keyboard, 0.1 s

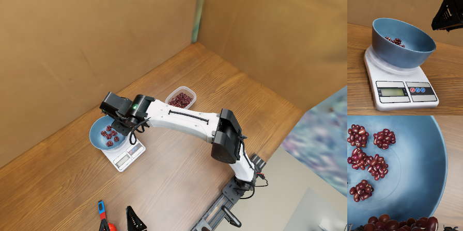R -202 602 278, -45 86 24, 46 0 89, 39. L -166 584 -46, -37 9 92, 86 -35 38, 89. Camera 766, 1 88 47, 100 -1 0

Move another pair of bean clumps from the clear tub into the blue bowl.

R> a12 f1 s7 j1 x3
